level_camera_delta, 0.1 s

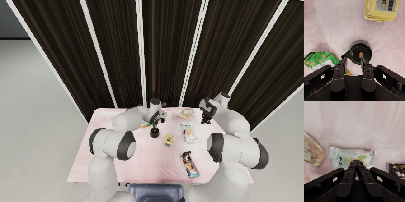R 442 952 641, -19 98 -1, 7 1 -100, 1. L 36 1007 654, 3 100 7, -26 8 -96, 31. Camera 1153, 0 73 68, 100 0 0

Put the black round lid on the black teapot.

R500500500500500500499 L493498491499500500501
